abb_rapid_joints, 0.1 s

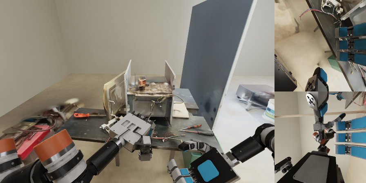R joints 147 -92 66 97 71 -110 -33, 432 -141 129, -12 77 63, 60 -45 66, 35, tips -99 -64 137, -99 -112 135, -73 -128 132, -46 -142 128. L joints -148 -100 -26 99 14 -65 135, 500 -22 87, 14 5 -99, 99 -4 13, 43, tips -101 63 137, -103 121 138, -75 135 136, -44 143 128. Torso joints 350. Base. Camera 117 0 526, 90 1 -43, 1 -100 1
T_ROB_R: MoveAbsJ [147.0,-91.8,65.7,96.8,70.9,-109.9,-33.0], vmax, fine, tool0;
T_ROB_R: g_MoveTo 34.7;
T_ROB_R: Set_thumb [-98.7,-64.0,137.0];
T_ROB_R: Set_index [-99.4,-111.5,135.5];
T_ROB_R: Set_middle [-73.3,-127.7,132.2];
T_ROB_R: Set_ring [-46.2,-141.7,127.9];
T_ROB_L: MoveAbsJ [-147.7,-100.4,-26.3,99.2,13.8,-65.4,135.4], vmax, fine, tool0;
T_ROB_L: g_MoveTo 42.7;
T_ROB_L: Set_thumb [-100.7,63.5,136.9];
T_ROB_L: Set_index [-102.7,121.1,137.8];
T_ROB_L: Set_middle [-74.9,135.0,135.6];
T_ROB_L: Set_ring [-44.3,143.1,127.8];
Set_torso [350.0];
Set_base [0.0,0.0,0.0];

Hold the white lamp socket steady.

T_ROB_R: g_MoveTo 35.6;
T_ROB_R: Set_thumb [-99.2,-64.3,136.7];
T_ROB_R: Set_index [-99.1,-111.0,135.2];
T_ROB_R: Set_middle [-72.9,-126.9,131.8];
T_ROB_R: Set_ring [-46.1,-141.5,127.8];
T_ROB_L: g_MoveTo 43.9;
T_ROB_L: Set_thumb [-100.7,64.0,136.6];
T_ROB_L: Set_index [-102.3,120.4,137.5];
T_ROB_L: Set_middle [-74.5,134.3,135.3];
T_ROB_L: Set_ring [-44.1,142.8,127.6];
Set_base [7.2,-7.6,0.5];
